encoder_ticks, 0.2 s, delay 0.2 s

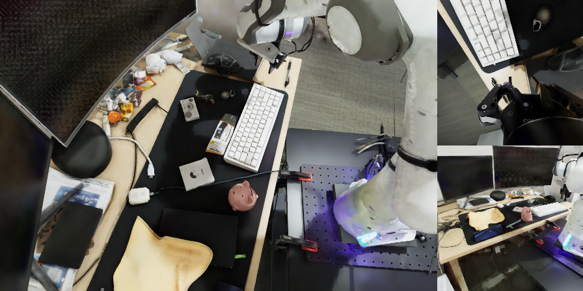R joints -29 28 -31 -121 23 145 48, 275 -505 64, 0 -1 -100, 81 -58 1, 56. Camera 396 226 839, 3 -46 -89, -100 -6 0
1713,2368,1690,666,2310,3693,2590,56

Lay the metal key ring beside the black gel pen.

1823,2349,1664,661,2304,3665,2847,56
